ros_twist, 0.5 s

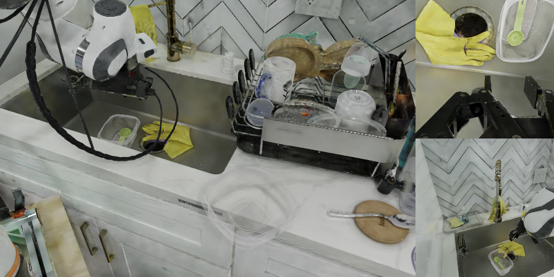R 434 411 -12, 16 37 -92, -76 63 12, 45. Camera 166 -468 562, 40 65 -64, 85 -52 0

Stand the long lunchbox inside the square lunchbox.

twist: {linear: {x: -0.026, y: 0.009, z: -0.077}, angular: {x: -0.07, y: 0.11, z: 0.03}}
gripper: {position: 0.045}
